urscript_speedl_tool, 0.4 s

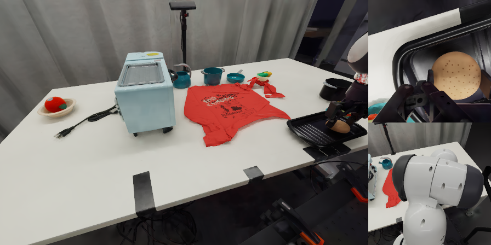R 557 369 425, 0 100 -1, -100 0 1, 62. Camera 404, -2 62 78, 100 3 0

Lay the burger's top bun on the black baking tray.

speedl(in_tool([0.000, 0.000, 0.016, 0.00, 0.00, 0.00]), a=5)
rq_move(105)
